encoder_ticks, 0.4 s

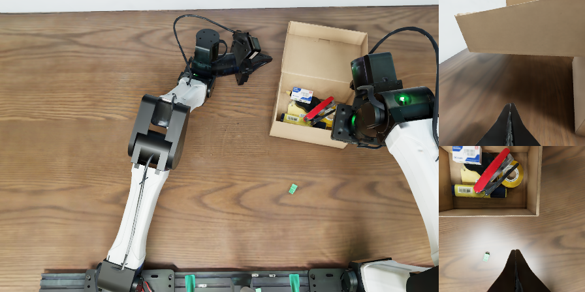R joints 7 84 75 -66 5 19, 305 -225 181, 24 -6 -97, -20 -98 1, 0. L joints -18 160 114 30 58 13, 564 -83 46, 22 -96 -15, -97 -22 1, 0. Camera 28 37 895, 33 1 -95, -1 -100 -1
2125,3006,2902,1292,2103,2265,0,1847,3863,3342,2391,2708,2197,0

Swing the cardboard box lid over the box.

2125,3006,2902,1292,2103,2265,0,1807,3893,3422,2357,2670,2177,0
